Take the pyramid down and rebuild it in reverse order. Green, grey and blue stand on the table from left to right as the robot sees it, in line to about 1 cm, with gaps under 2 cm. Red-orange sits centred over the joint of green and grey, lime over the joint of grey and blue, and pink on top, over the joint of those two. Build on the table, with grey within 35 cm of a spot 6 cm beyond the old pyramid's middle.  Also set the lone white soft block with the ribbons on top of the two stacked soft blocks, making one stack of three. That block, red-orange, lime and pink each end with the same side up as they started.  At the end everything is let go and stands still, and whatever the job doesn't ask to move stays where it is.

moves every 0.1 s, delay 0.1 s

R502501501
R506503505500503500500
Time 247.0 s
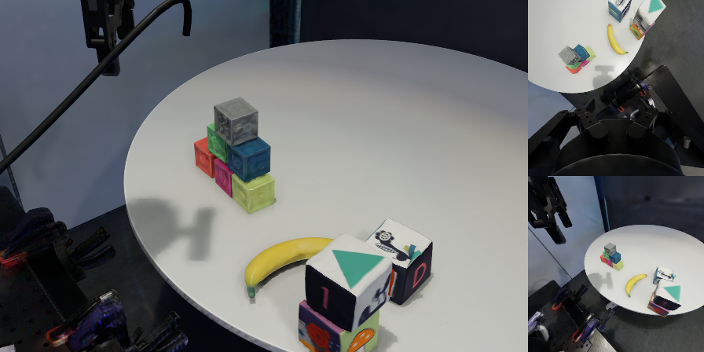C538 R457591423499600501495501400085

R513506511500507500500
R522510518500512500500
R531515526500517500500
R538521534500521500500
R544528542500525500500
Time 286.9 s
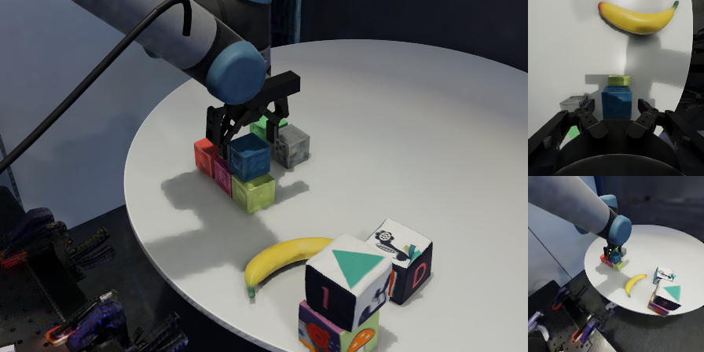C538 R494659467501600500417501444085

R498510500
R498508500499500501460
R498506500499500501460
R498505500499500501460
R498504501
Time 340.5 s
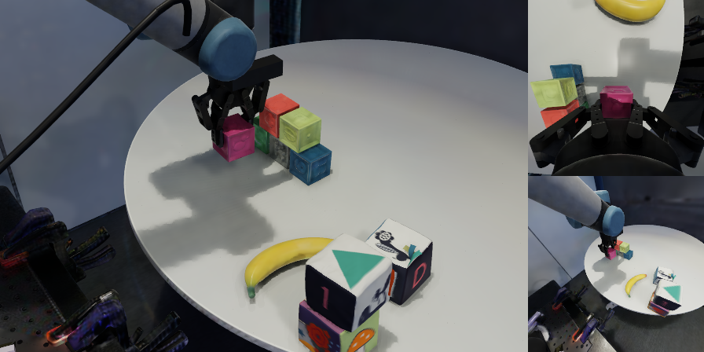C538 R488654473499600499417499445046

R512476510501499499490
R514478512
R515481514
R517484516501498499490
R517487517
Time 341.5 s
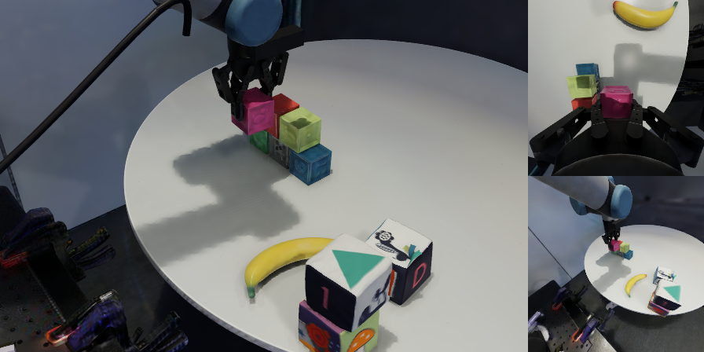C538 R497645481500600500418500442046

R518493518500498500490
R519493518500498500490
R519493518500497500490
R518494517
R517494517
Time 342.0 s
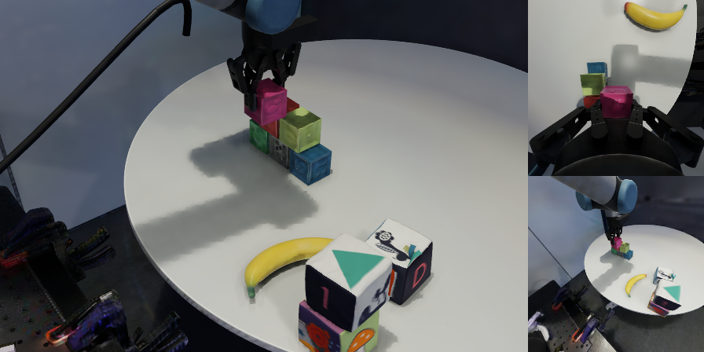C538 R502644485500600500420500441046

R517495517500498500490
R518495517500498500490
R518495517
R518497517
R517500517500498499490
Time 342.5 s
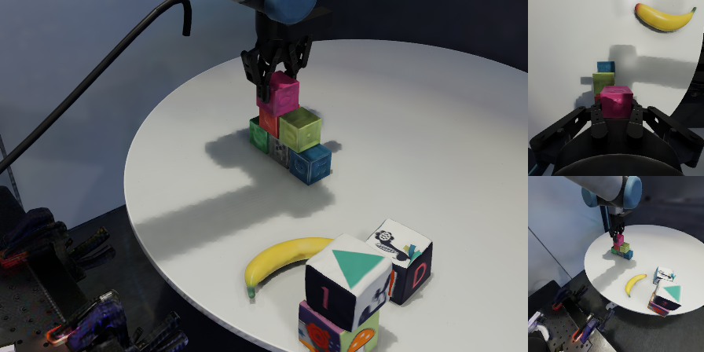C538 R508643490499600500421499439046

R515505515
R513510513
R509513510
R506514507
R504513505
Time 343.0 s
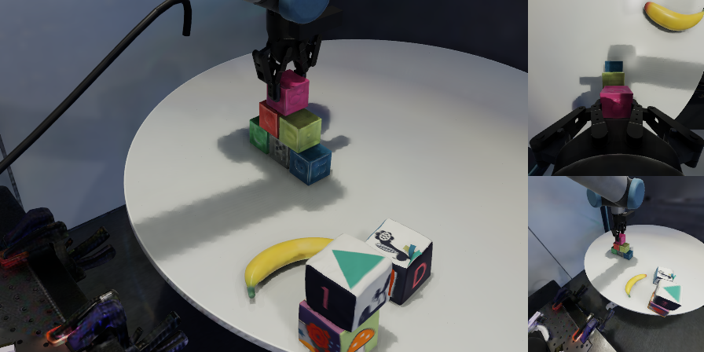C538 R511645493500600500421500438046

R502511504
R501508503
R501505502
R500503502
R499502501
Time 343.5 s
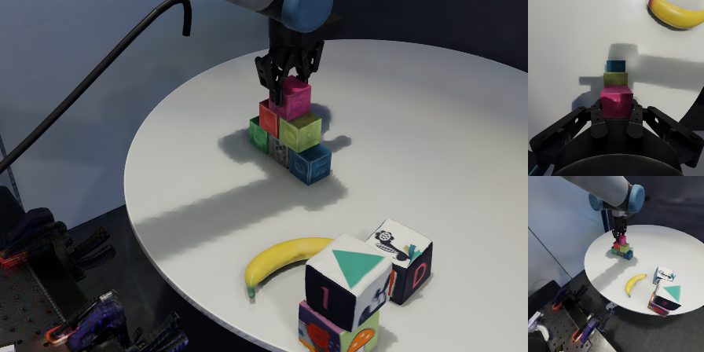C538 R512648494500600500421500438046

R499501501500500500540
R499500501500500500540
R499499501500500501540
R499498501500500501540
R499492501500500501539
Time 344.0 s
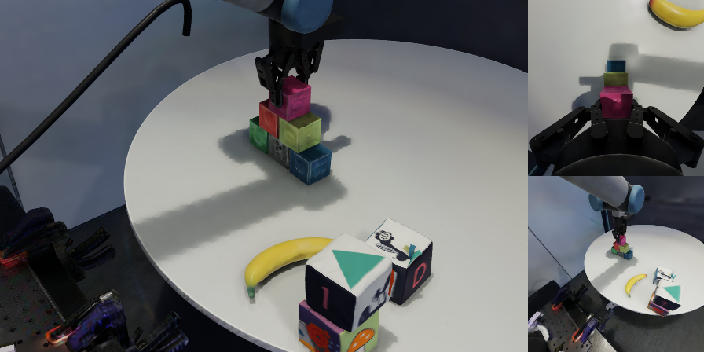C538 R512648494500600500421500438060

R500486501500500500525
R500480501501500500510
R501475501
R501471501
R502469501
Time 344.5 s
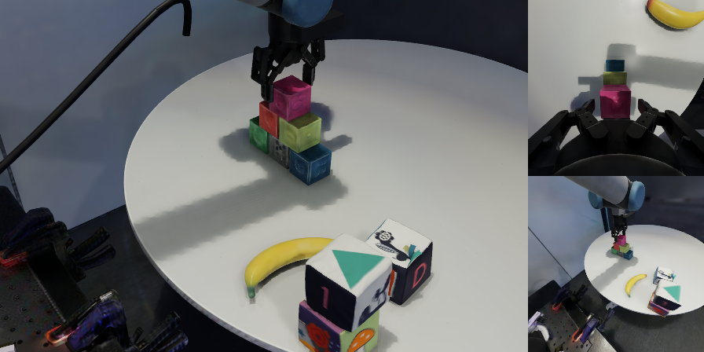C538 R512645494499600500421499438085

R502468501
R502474500
R502480500
R502486500
R502489500
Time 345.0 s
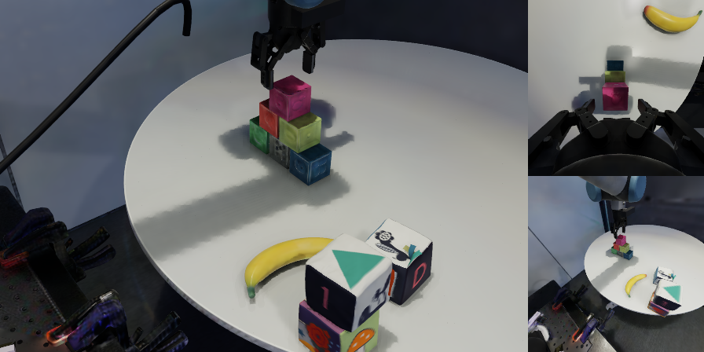C538 R511639494499600500421499438085

R502491500
R502493500
R502495500
R501497500
hold
